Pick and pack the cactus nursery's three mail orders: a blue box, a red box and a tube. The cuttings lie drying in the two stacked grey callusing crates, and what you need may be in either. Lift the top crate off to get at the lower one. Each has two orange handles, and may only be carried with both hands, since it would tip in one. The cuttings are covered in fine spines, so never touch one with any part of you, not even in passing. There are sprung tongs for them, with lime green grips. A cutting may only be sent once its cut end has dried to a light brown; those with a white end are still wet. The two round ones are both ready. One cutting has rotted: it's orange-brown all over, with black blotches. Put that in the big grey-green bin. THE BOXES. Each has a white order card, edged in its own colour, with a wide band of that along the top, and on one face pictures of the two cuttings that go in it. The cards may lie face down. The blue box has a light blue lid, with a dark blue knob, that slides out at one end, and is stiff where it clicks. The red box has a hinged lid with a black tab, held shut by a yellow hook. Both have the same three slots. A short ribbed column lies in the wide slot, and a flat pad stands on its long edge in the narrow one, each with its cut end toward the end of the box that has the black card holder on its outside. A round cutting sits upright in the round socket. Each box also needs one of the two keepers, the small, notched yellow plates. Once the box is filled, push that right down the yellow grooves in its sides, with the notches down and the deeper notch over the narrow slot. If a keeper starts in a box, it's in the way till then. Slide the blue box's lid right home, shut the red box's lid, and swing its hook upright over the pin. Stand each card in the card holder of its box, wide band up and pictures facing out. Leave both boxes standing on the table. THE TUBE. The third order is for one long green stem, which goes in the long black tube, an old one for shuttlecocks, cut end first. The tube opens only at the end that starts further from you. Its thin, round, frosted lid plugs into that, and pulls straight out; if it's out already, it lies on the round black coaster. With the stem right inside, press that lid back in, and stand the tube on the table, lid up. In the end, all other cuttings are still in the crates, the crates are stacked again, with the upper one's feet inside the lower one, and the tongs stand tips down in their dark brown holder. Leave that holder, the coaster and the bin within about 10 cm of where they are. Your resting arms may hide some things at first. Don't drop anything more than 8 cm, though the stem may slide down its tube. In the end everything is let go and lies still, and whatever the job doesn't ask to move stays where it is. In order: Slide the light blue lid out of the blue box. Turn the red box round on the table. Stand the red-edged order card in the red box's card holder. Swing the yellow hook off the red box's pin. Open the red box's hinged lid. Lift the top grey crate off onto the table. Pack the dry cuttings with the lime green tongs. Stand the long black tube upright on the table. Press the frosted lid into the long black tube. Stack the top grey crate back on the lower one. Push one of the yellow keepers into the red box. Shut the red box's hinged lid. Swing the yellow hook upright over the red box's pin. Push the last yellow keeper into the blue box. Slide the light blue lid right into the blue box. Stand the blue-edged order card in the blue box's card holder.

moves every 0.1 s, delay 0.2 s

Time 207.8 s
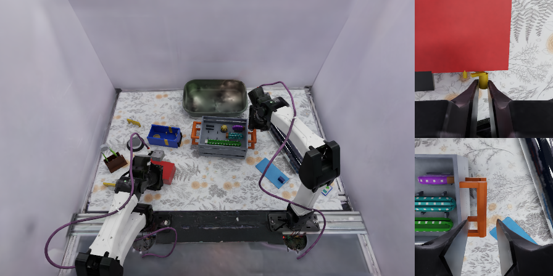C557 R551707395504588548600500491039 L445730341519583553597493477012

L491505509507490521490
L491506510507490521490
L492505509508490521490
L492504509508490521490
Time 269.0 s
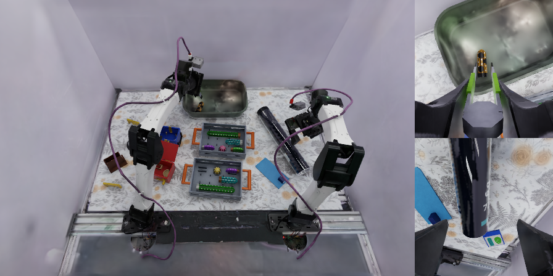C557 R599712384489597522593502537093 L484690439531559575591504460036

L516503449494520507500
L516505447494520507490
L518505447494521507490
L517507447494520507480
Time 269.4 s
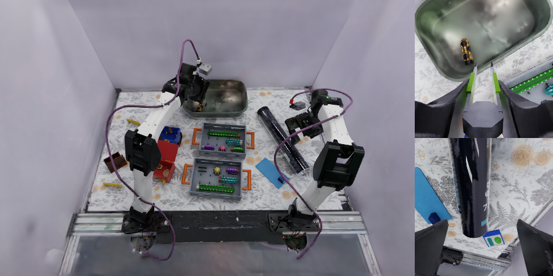C557 R599712384489597522593502537093 L490687427539562568583507445035

L518506446494521507484
L518506445494521506485
L516508446494520506487
L515509445493521506487
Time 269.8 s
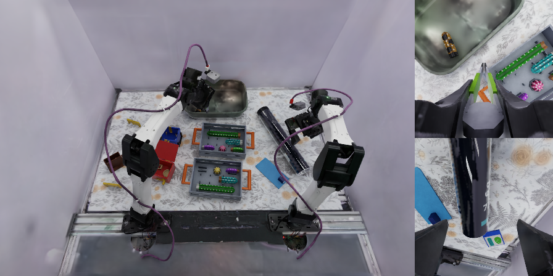C557 R599712384489597522593502537093 L496687415546567558572510431028

L515510444493521506487
L514511446493521506490
L514514444493521506514
L515515443493521506511
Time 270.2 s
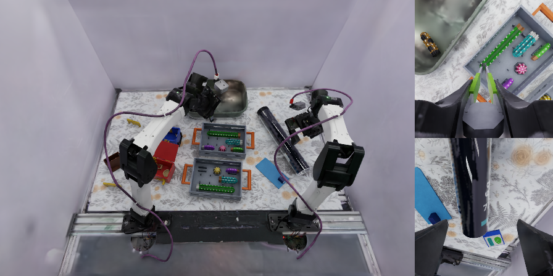C557 R599712384489597522593502537093 L502687402552571548559510420028

L514515444493521506509
L514515444493521506500
L513516444493521506500
L511517444493520506500
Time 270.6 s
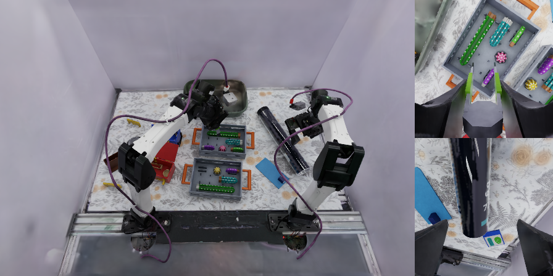C557 R599712384489597522593502537093 L508689389556575536543510410041

L511518443493520506500
L511517443493521505500
L510517445494520505500
L510517444493521505500
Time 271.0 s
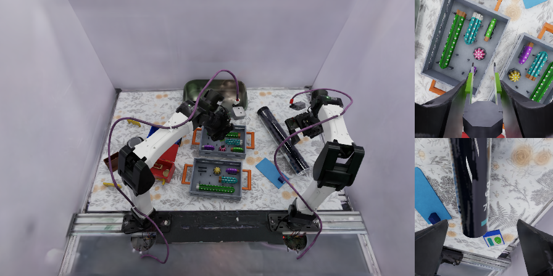C557 R599712384489597522593502537093 L513692376558578523527509404041

L510517444493521506500
L509517445493520506500
L507520447493519506500
L503523452493517506500
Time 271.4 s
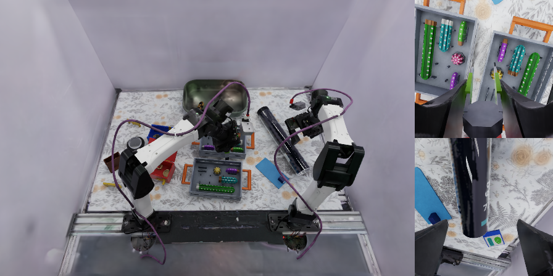C557 R599712384489597522593502537093 L520694362558581511509507401041

L500522459494514505500
L499519465494512505500
L497514474495509503500
L496514481496507502500
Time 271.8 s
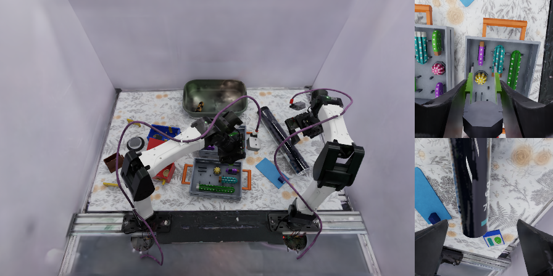C557 R599712384489597522593502537093 L523699352555583502496505400041

L493518485496505502500
L493520487496504502500
L495517488496504501500
L497514489497504500500
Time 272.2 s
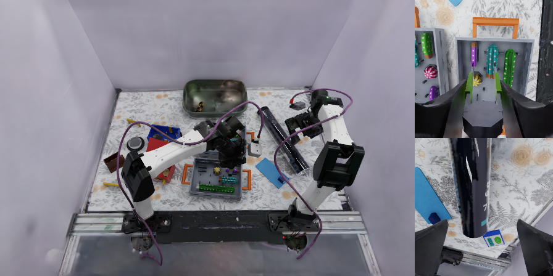C557 R599712384489597522593502537093 L523702350553585499493503400041

L498513490497504499500
L497514489497504499500
L497512489497504500500
L497508489497504499500
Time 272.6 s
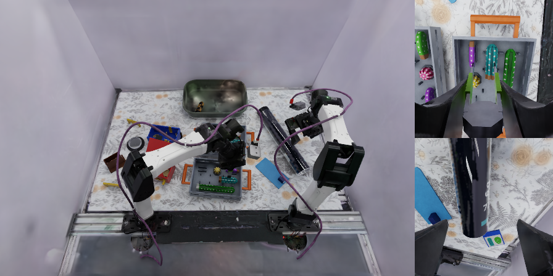C557 R599712384489597522593502537093 L523705350553585499493503400041

L497505489498504499500
L496505489497504500500
L495506488497504500500
L495506488497504500500
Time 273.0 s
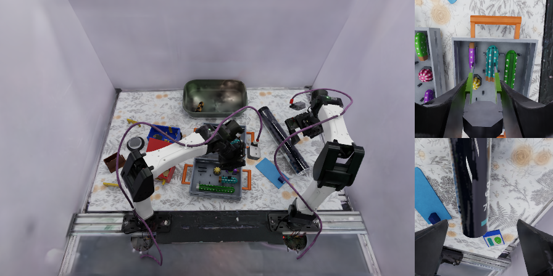C557 R599712384489597522593502537093 L523706350554584499493503400041

L496505489497503500500
L498502493498503500500
L500500497
hold
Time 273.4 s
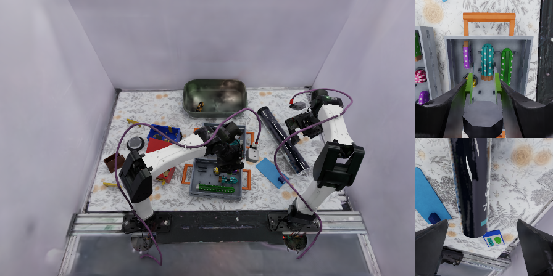C557 R599712384489597522593502537093 L522707347554584496490501400041

hold
hold
hold
hold
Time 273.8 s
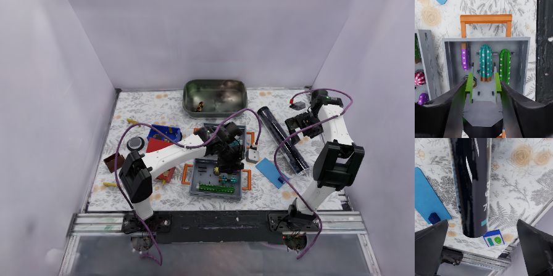C557 R599712384489597522593502537093 L522707347554584495489501401041

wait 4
L499504500
L499507500
L499508500
L500510501500498501500
L502509502
L503508502
L503510502
L503511502
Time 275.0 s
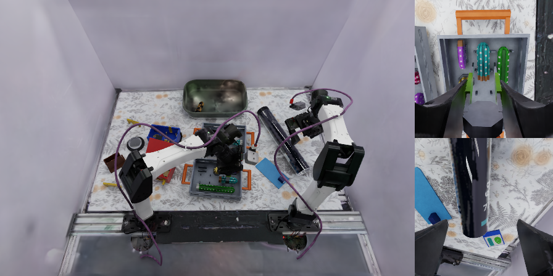C557 R599712384489597522593502537093 L521710346553585494489499401041

L504509502
L504509502
L504509502
L504508503502498499500
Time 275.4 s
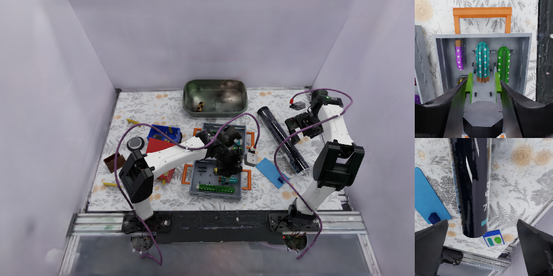C557 R599712384489597522593502537093 L521713346552585493489499401041

L504508503502497499500
L504509503502497499500
L503509502501497500500
L503507503501497500500
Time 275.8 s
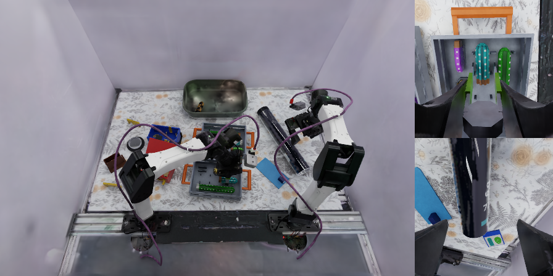C557 R599712384489597522593502537093 L521715346553585494489499401041

L503503504501497499500
L503503504501497500500
L502504503501497500500
L502503503501497500500
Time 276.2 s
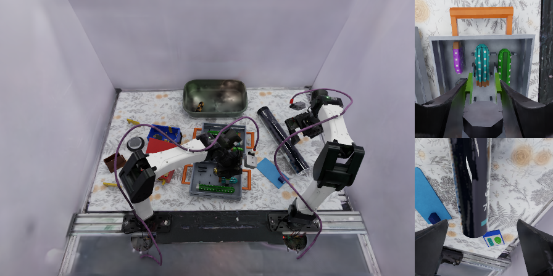C557 R599712384489597522593502537093 L521716346553585494489500401041

L502504503
L501503502
L501502501
hold
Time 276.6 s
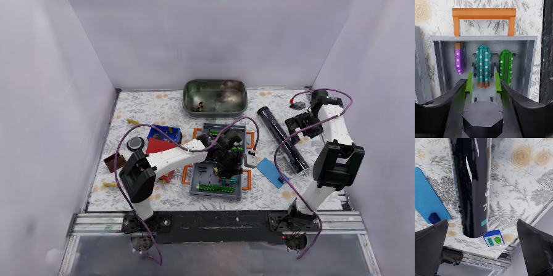C557 R599712384489597522593502537093 L522717346553585495491500400041

hold
hold
hold
L499501499500500500486
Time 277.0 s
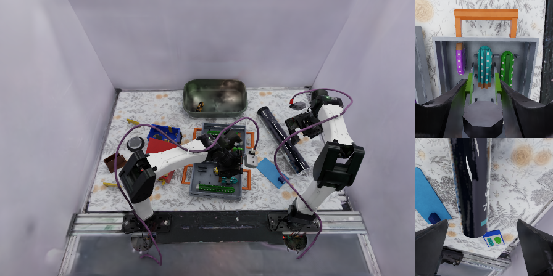C557 R599712384489597522593502537093 L522717347553585496492501400041

L499501500500500500486
L500501500500500500488
L500500500500500500492
L500500500500500500492
